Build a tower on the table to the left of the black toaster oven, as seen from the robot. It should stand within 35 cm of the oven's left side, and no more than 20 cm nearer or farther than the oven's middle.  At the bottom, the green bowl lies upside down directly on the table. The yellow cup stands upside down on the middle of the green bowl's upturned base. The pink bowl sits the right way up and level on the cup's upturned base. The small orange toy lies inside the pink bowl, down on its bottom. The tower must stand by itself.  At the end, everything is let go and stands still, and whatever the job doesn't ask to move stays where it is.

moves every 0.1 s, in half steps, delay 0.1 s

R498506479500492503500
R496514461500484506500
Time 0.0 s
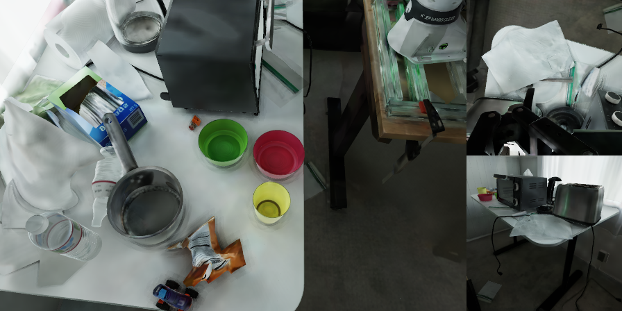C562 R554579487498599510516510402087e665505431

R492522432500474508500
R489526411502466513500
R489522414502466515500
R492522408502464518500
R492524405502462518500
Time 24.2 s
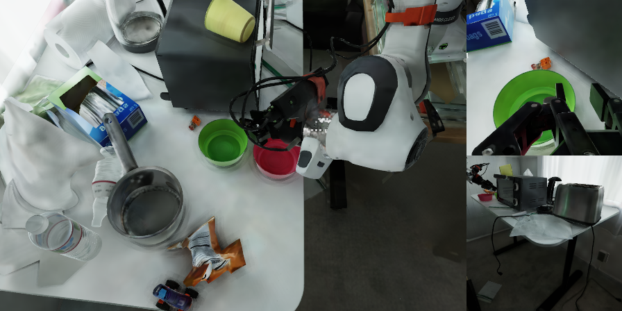C562 R504643352431550552568519571033e572529403

hold
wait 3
R486510512
R473522524
R467540527
R470554524
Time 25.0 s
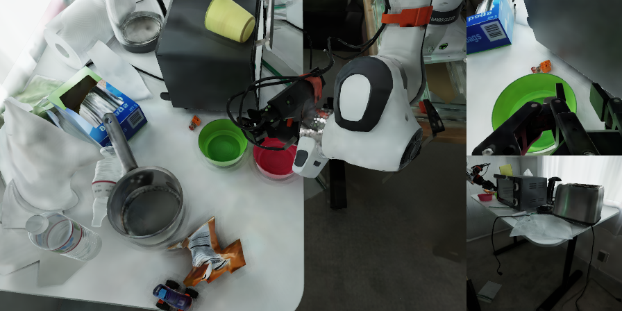C562 R501644355430548553567519571033e571530403

R478562515496500496500
R485562508494500495500
R492544500494500495500
R496528496496498496500
R498514493496498496500
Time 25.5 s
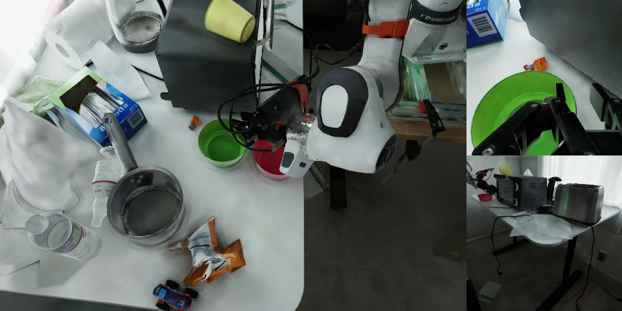C562 R498652358431548554568518571033e568534403

R498508493494498497500
R500506494494498497466
R500506494494498497466
R500504497497498497469
R499502501497500497478
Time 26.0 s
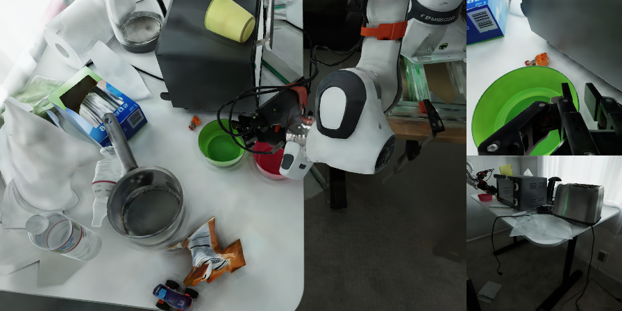C562 R498653357431550552567519571012e567535403

R499500501499500499487
hold
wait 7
R501472501
R501446501
R503422503
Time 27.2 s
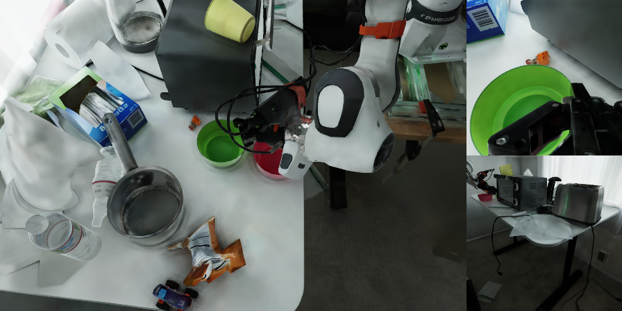C562 R497652356431551551567520571001e568534404

R506406508
R512426511
R515452514
R516476515
R516492515
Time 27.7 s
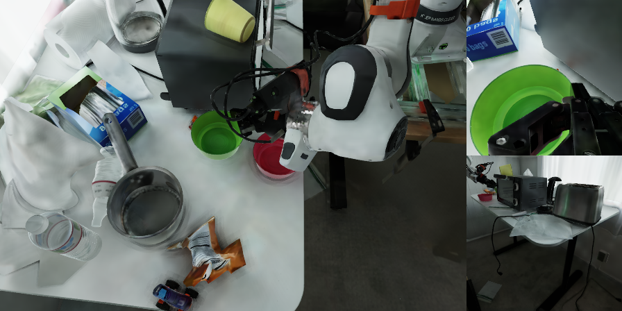C562 R496641355430550550566521572001e571528406

R515498516504502496498
R510496512
R506492508
R503492503
R500494500
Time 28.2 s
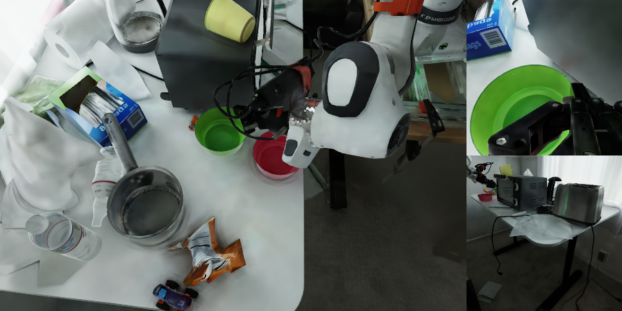C562 R498641357431551552567519571001e572527407

hold
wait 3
R503504476496500504498
R507506454495498509498
R511508426489496515498
R510510403487494520498
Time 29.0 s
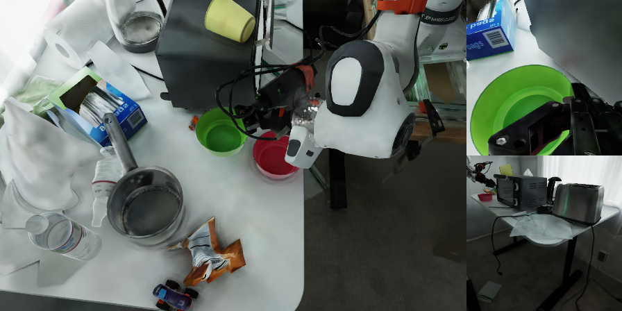C562 R499640354430551550566521572001e573527405

R503512408488494522498
R498516405487496523498
R495520405487496523498
R493522398485496525498
R494524394486496527498
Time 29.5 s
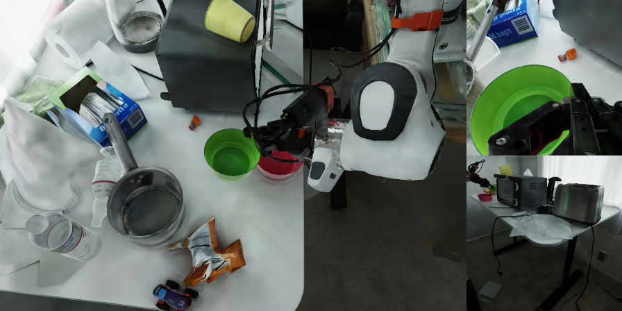C562 R503640338423548542560533573001e574530399

R496524390486496527498
R496526390486496527498
R491524418451518539498e503558438
R485520451416540550498e502544456
R479516475390554557498
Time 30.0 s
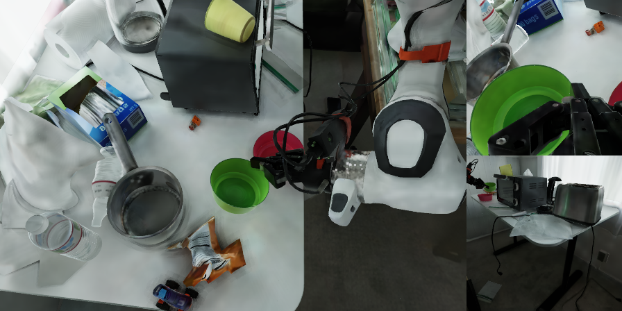C562 R506642322417543535555557562001e574536391

R478510488413544547498
R478508491406548549498
R481510491393554554498
R483510492382558557498
R484512491408546546498
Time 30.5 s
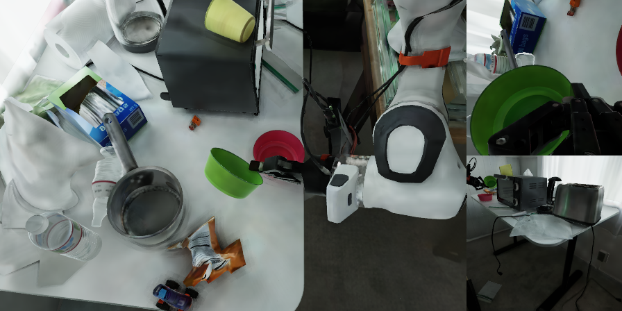C562 R505642321416542535543590494001e574537390

R486512492404548548498e495522487
R487512493393554551498e495522487
R488512492383558556498
R488512492410546545498
R490512493404548545498
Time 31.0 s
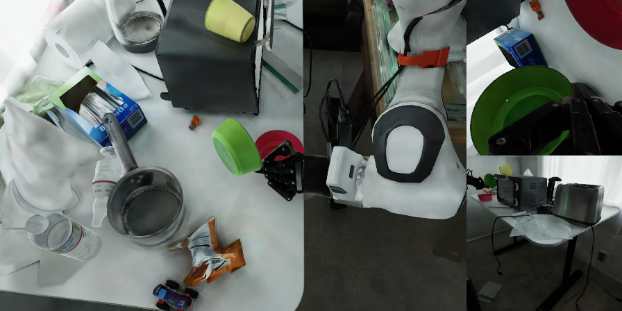C562 R505641321416541535506572431001e574537390

R490512493394552550498
R490514493383558553498
R491514495408546543498
R496518466439526534498
R499520436463508526498
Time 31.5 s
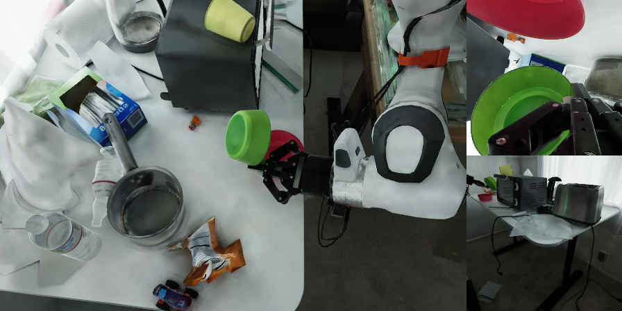C562 R505641321416541535470519406001e574538389

R504524411475500524498
R507528395480496525498e516572430
R507532389483494525498e521580424
R503532397485494525498
R499534398485494525498
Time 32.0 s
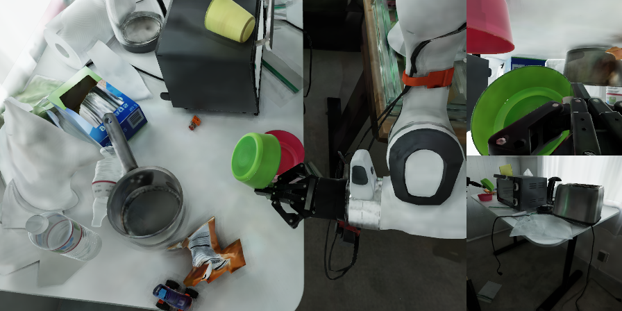C562 R508643304411537525474502404001e576544382

R497534400485496525498
R491532424489498520498
R493536431489498520498
R493538434489498520498
R492540441489498520498
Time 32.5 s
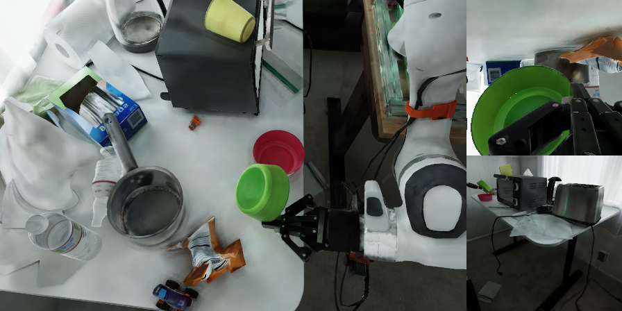C562 R510646290407532518478492403001e579553374

R492544449491498519498
R490546466494500516498
R488544481496500513498
R487538491499502513498
R487532493500502511498
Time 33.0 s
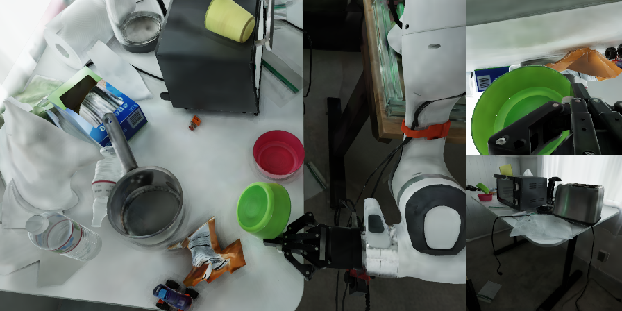C562 R511652285406529516480488403001e581560371

R490524493500502511498
R490518493499502510498
R491514495500500511524
R491514495500500511524
R491514495502500510522
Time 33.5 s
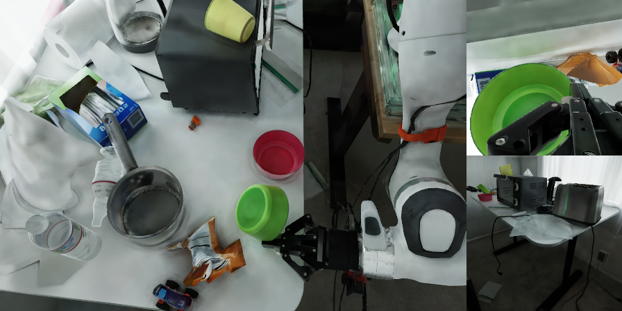C562 R510653284406529516480487403011e581562370

R493514496502500510514
R494514497500502508505
R497512497500502506500
R499506499
hold
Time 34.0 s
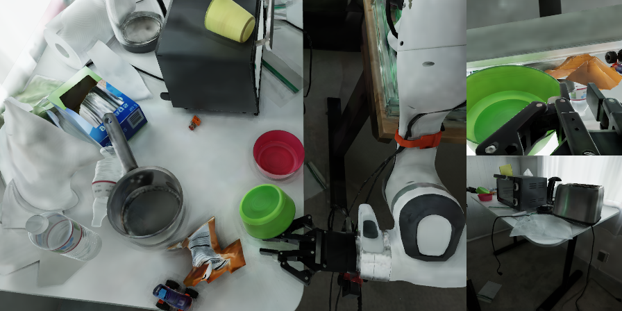C562 R509655284405525516480487403025e582565369

R497496500
R499496501
hold
hold
R509508502500500494500
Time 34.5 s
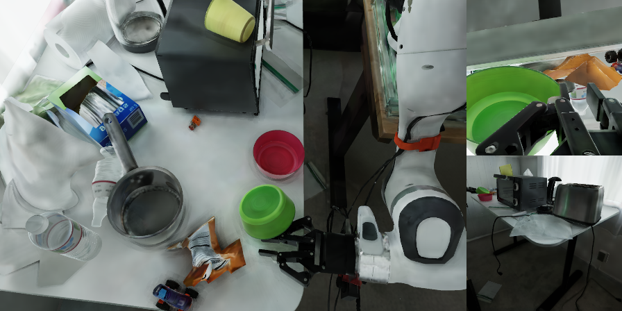C562 R509655284405525517480487403025e582566368

R516518501500500492500
R527528500499500486500
R535536500499500480500
R545536501498500476500
R550532502499500475500
R557522503501500479500
R561514505499500483500
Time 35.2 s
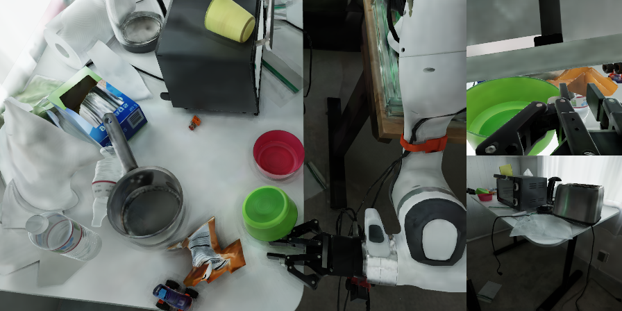C562 R515659282406531516479487403025e583566368

R565502506501500487500
R565490509501500490500
R554484512501500493500
R552456515500502494500
R550432516
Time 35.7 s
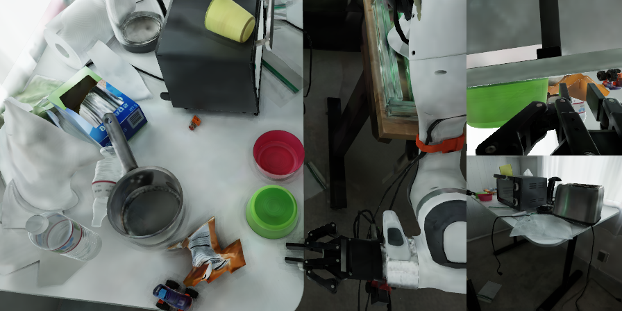C562 R524659280407535515480488403025e584564367

R540438518
R529454519
R521474522
R514490524
R511496524
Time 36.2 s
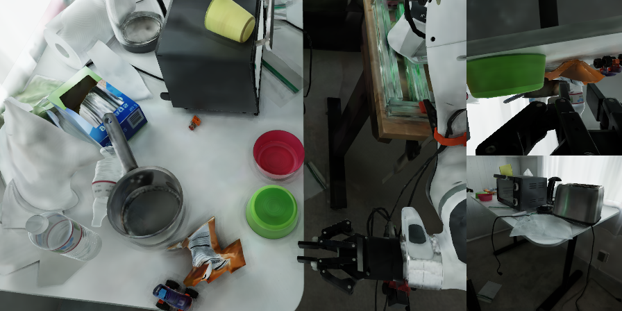C562 R527652280407535515479487403025e585559368

R511494524
R508492518
R508492512
R506494505
R504498501
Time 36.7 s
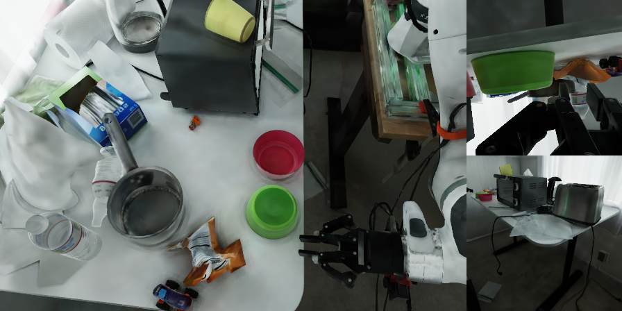C562 R528651283408536516478488403025e584557369

R503502497
R501504496
R498506496
R498506496
R498506496
R498504496
R498504496
R498504496
R498504496
R498504496
R498504496
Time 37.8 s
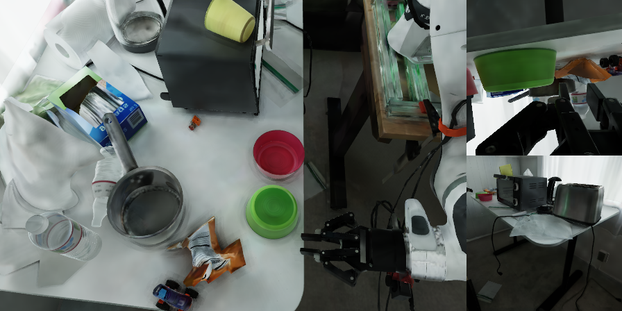C562 R529651283408536516478488403025e584556370

R498504496
R498504496
R498502496
R498502496
R506486505494504495500
R515470516490508491500
R513450542481516482516
R507430566474522478516
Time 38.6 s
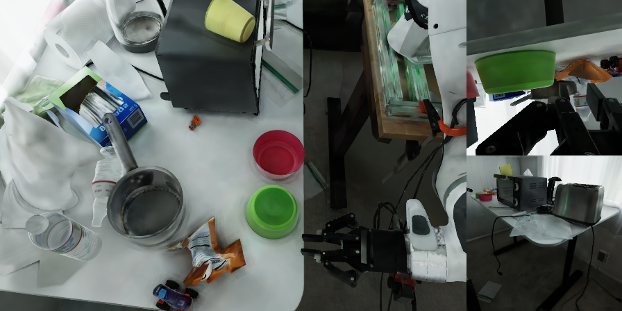C562 R530650283411541518474485405027e582554372

R489428588472524477514
R477432601471524479505
R477450593480518484500
R473464597481520485500
R473476597481522485500
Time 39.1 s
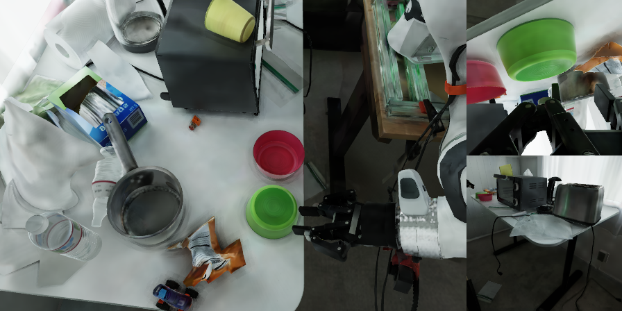C562 R524641295422558523455474414041e576543384

R479480584484518488500
R472482586482520487500
R467482589481524485500
R472484580484522488500
R467484583484524488500
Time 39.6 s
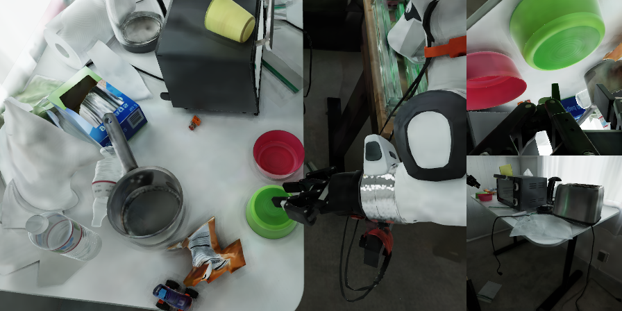C562 R516640308433569526440470426041e571537395

R465486588484526488500
R473488576487524488500e509454549
R469490580487526488500e509456549
R464488584487528488500
R468488576490524491500
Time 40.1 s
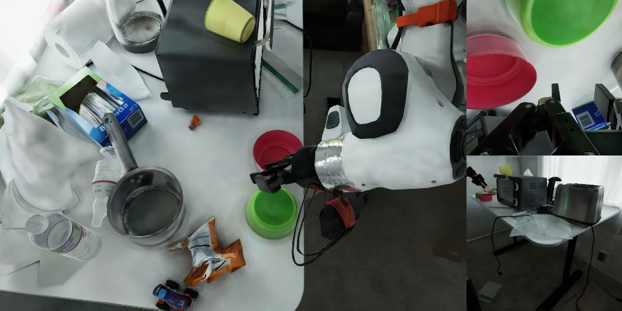C562 R508640319446579528425470441041e567534405

R461490581491528489500
R458494584491530486500
R465494571492528488500e511472526
R457492570491530486500e509478522
R452492570491532486500
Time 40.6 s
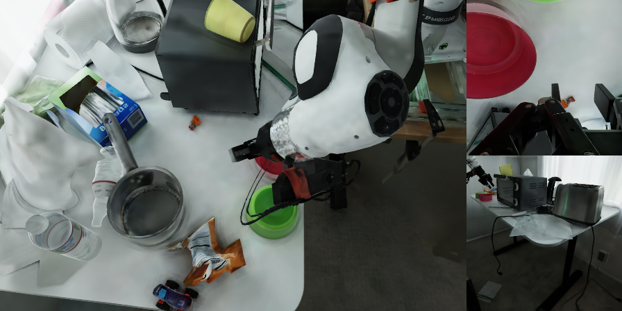C562 R499641331460586531412473460041e565532412

R457490561494526489500
R449492561495526487500
R445496566495530485500
R453500554498526485500e497504497
R447508554498528482500e490518491
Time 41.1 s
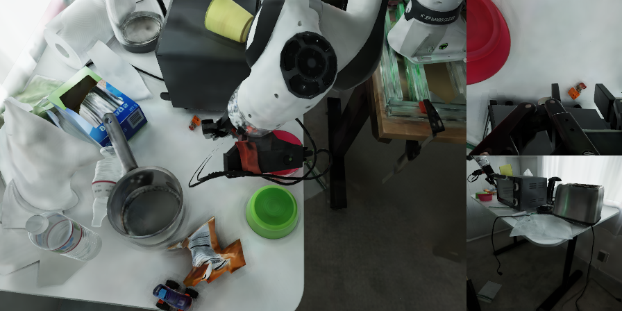C562 R489640342473591532404478480041e564533416

R443514553498530482500
R451514539499526483500
R448522542501530482500
R451530544501532479500
R456532539502528480500
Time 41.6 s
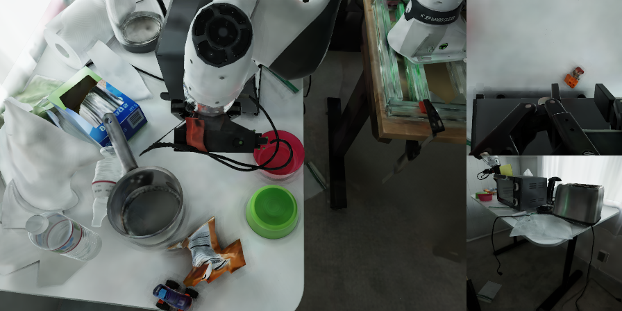C562 R478642351487594532401486500041e561538416

R465538535502526480500e479560464
R476540529504522481500e484556461
R487538523506518484500
R492530517507514487500
R498520511505510488500
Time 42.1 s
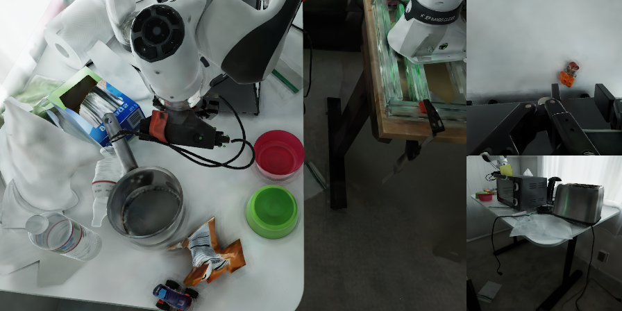C562 R471648357499595532401494515041e557547414

R500516511504508490500
R505516513505508491500
R506516514505508491500
R509518514507508490500
R509518514507508490500e503516470
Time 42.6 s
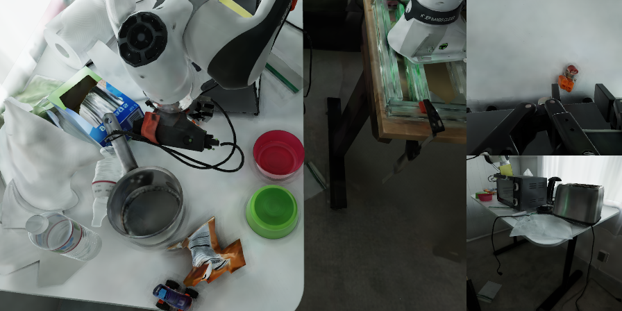C562 R470652358504595531402497520041e555551412

R510518512505508491500e505514472
R510510509507504493500
R509504505505502494500
R506500505504500496500
R507500507504500496500
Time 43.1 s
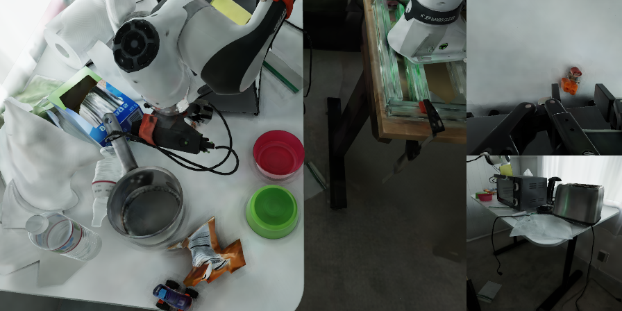C562 R470654359507595531403499524041e555553409

R509500508504498496500
R509500508505498494500
R509500508504498496500
R506498505
R503500503
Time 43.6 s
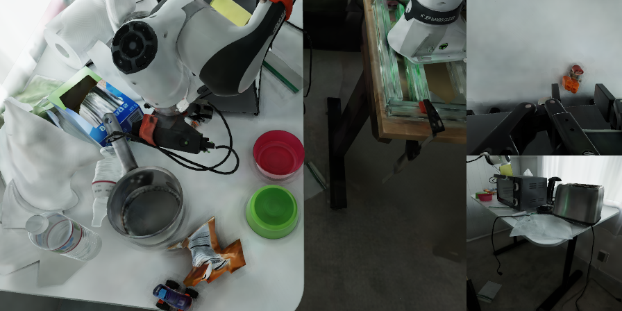C562 R471654360508594532403500524041e556553409

hold
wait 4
R500504503
R500510506
R502510507
R500516508
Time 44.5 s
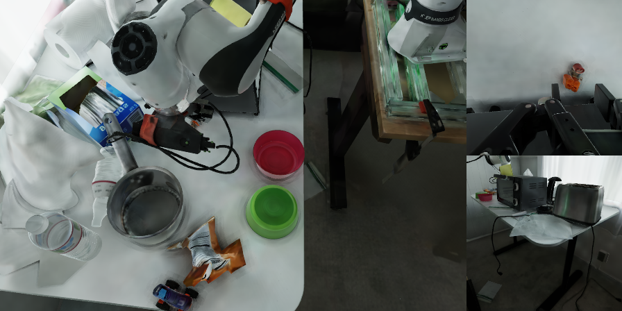C562 R471654361509594533403501524041e556553409

R500518508
R500518508
R500518508499498501500e503492497
R500520508e504492498
R499518507
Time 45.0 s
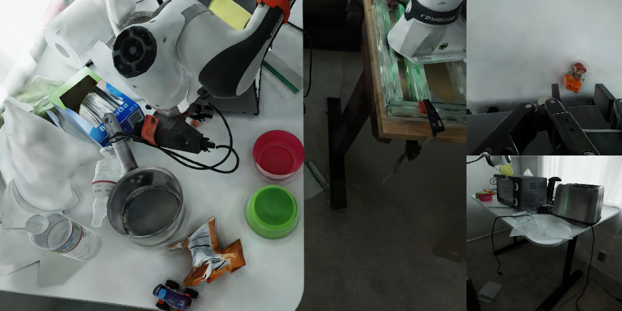C562 R471657362510594534403502524041e555554408

R500514506
R503516503
R503516503
R504520501
R504522501
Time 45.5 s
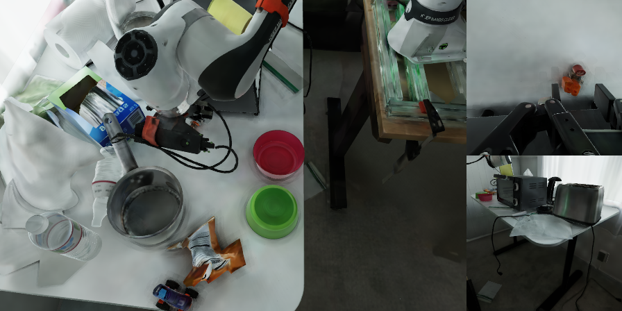C562 R471659363509594534403501524041e555555408

R504522501
R504524501e505492494
R503526503e507492493
R503520503
R504518501
